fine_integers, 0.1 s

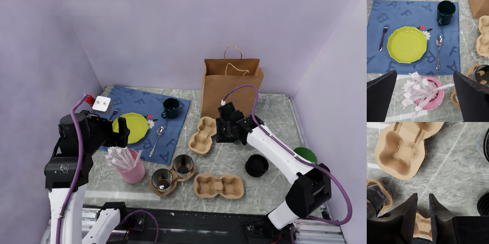R 323 -99 158, 46 18 -87, 13 -98 -14, 20. L 238 288 351, 89 -16 -44, -17 -99 1, 87. Camera -120 39 935, 56 3 -83, 5 -100 0
32317,-9854,15778,-28793,-1309,-7270,1969,23770,28778,35057,25757,-2184,16104,8653

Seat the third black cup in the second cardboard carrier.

33934,-13711,15502,-28981,-1435,-6597,2026,23785,28770,35065,25752,-2191,16104,8714
